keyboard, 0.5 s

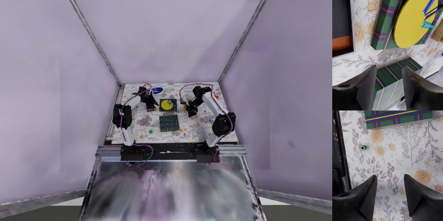R 170 787 423, -56 81 -18, 2 23 97, 40. L -114 870 562, 56 78 28, 72 -62 30, 36. Camera 958, -2 86 50, 100 2 0

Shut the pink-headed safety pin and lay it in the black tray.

R> x1 L> a35 f6 s41 i11 e7 j9 z48
